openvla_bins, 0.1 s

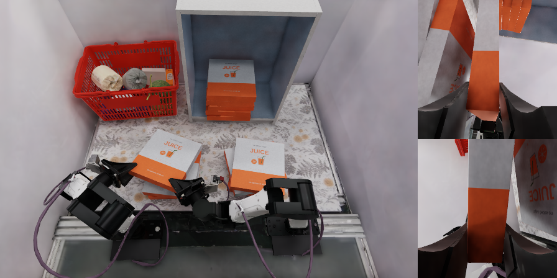R -127 162 846, -56 -64 53, 1 63 78, 36. L -289 109 881, 57 -57 59, 10 -67 -73, 36. Camera 962, 0 -52 -86

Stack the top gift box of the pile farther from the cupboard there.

131 122 128 129 130 133 0 131 123 129 128 128 127 0
